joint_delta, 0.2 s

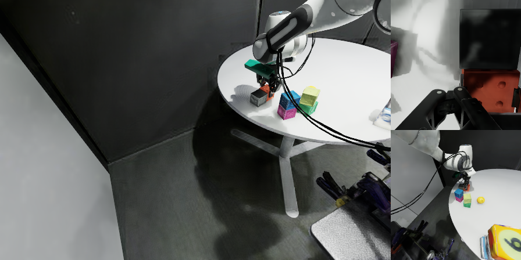R joints 5 69 -13 -67 16 134 74, 741 -48 31, 0 0 -100, 99 12 0, 49. Camera 134 551 614, 67 -23 -70, -43 -90 -11

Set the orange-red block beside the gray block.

R499497499496500498499460
